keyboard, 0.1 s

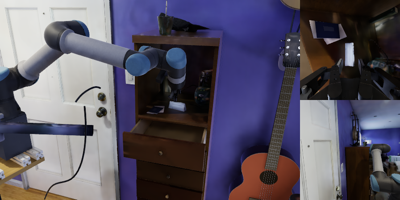R 129 380 1103, 10 75 65, 45 -62 65, 38. Camera 493, 0 35 94, 100 0 0

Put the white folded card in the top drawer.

-
